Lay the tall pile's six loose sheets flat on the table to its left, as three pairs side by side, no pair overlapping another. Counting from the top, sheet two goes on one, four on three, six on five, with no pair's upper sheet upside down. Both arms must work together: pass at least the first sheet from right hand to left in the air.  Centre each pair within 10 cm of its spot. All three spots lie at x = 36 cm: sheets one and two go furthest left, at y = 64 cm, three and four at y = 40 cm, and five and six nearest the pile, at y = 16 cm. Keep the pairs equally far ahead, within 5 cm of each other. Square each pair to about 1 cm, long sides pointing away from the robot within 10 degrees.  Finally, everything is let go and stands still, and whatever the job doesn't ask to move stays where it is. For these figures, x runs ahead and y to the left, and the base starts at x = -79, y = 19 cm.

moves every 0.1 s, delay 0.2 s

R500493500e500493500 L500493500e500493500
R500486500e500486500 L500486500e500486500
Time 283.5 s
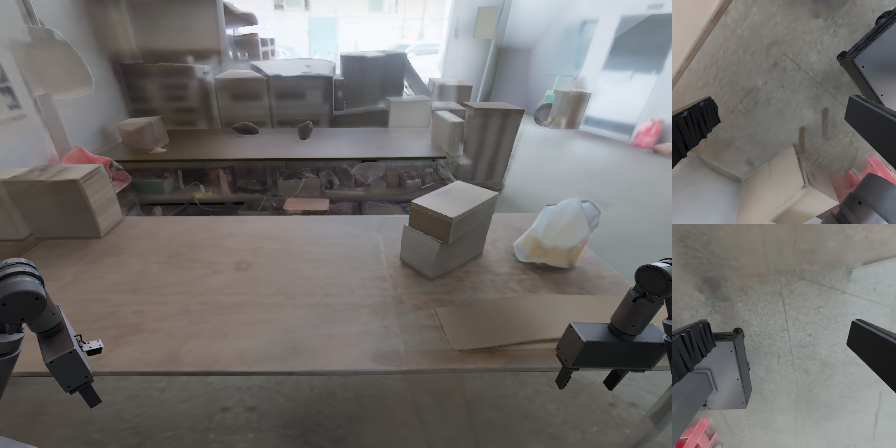C529 R638660358501600505600499496096e664645312 L369658356502600500572499430096e347645315 E500530

R500484501e499482496 L500484501e501482497
R500482499e499480496 L500482500e501480497
R500482499e500481498 L500482500e501481499
R501484501e499481495 L500483501e502481496
R501482500e499480495 L501481500e501480496
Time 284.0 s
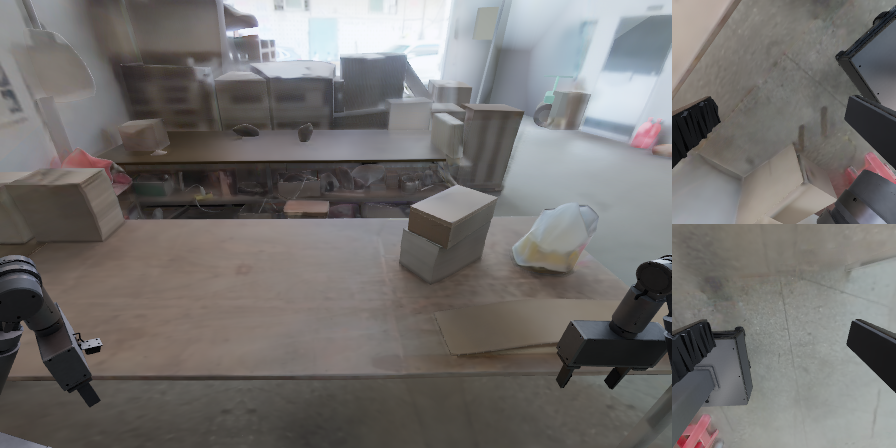C530 R634661358501600505600499497096e660647313 L365659355502600500572499431096e343647314 E500530

R500482499e500481498 L501482500e501481498
R500484500e499481495 L500483501e502481495
R500482499e499479495 L500482499e501480495
R500482499e499480497 L500482499e501481497
R500482500e499482499 L501482500e501482500
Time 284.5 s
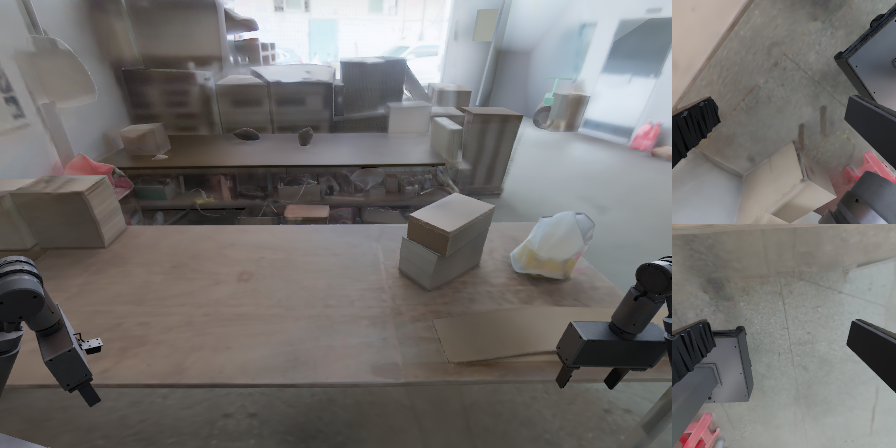C530 R635663359501600505600499496096e661649314 L365661357502600500572499431096e343650316 E500530

R500483501e499481496 L500483501e501481496
R500482500e499480496 L500482500e501480496
R500482499e500481498 L501482500e501481499
R501484500e499481495 L500483501e501481496
R501482500e499480495 L500482500e501480496
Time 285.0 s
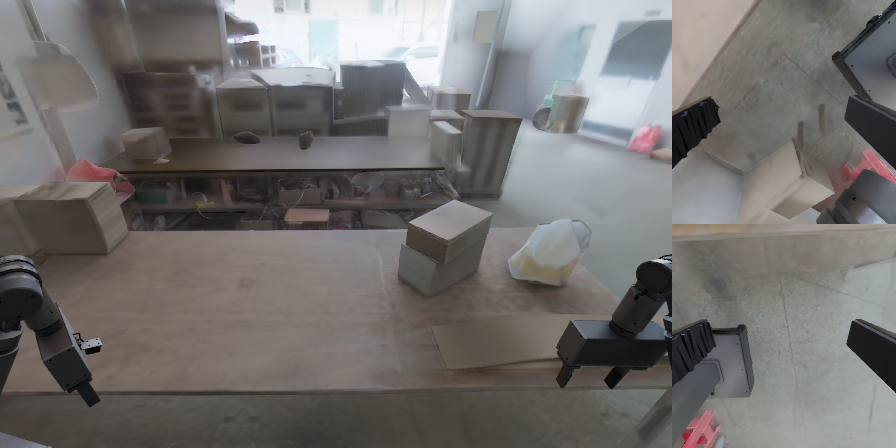C530 R636663358501600505600499497096e662649313 L367661355502600500572499431096e345650314 E500530

R500482499e499481498 L500482500e501481498
R500487500e499484494 L500486501e502484495
R500492500e499489495 L501492500e502489495
R500498500e498494494 L500498500e502495494
R500498498e500497498 L500497499e501497498
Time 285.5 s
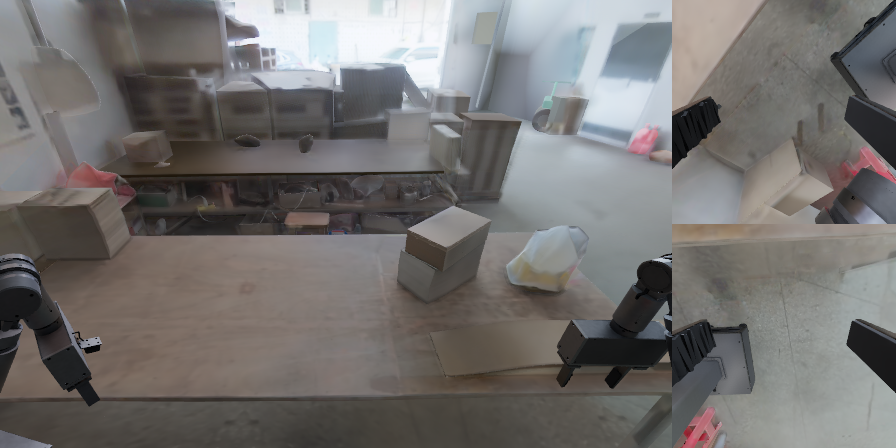C530 R634669356501600505600499496096e660655311 L365667354502600501572499431096e343656313 E500530

Re500499500 Le500499500
Re500499500 Le500499500
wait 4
B504496500
B507493500
B511490501
B514487501
B516485501
B517484501
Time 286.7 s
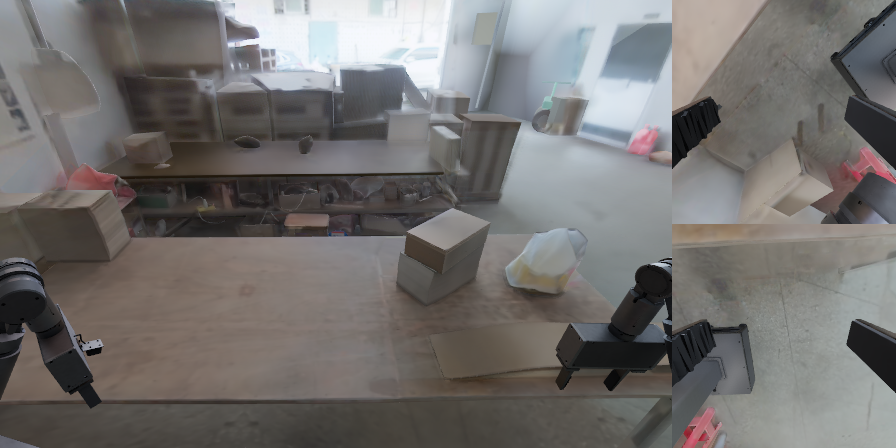C529 R638663359501600505600499496096e664648313 L369661358502600500572499430096e347649317 E500530

B517484501
B517484502
B517484502
B517484502
B517484502
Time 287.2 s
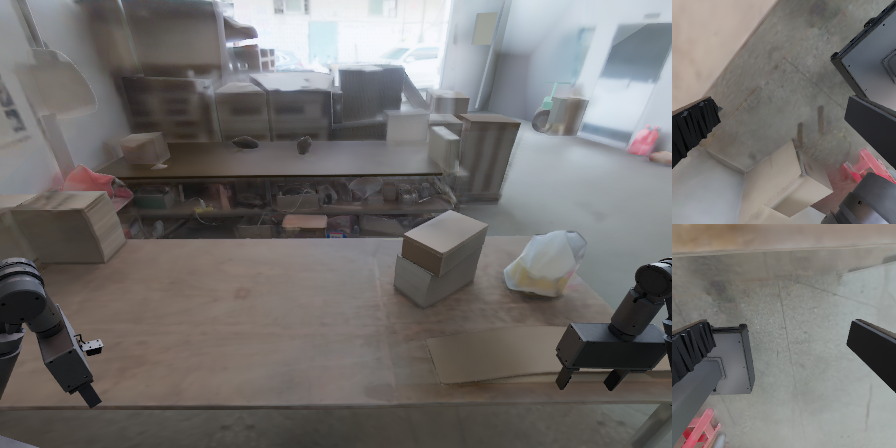C530 R639668362501600505600499496096e665654316 L370666361502600500572499430096e348654319 E500530

B517484502
B517484502
B517484502
B517484502
B517484502
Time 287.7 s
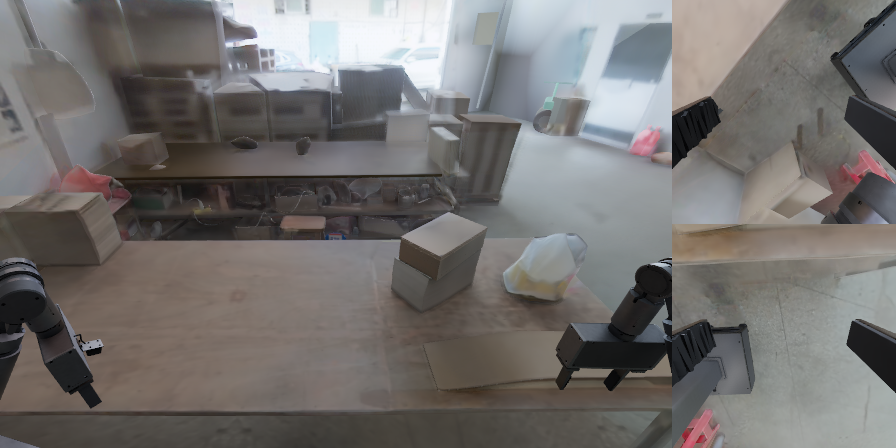C530 R635669361501600505600499497096e661655315 L366667358502600500572499431096e344656316 E500530

B517484502
B517484502
B517484502
B517484502
B517484502
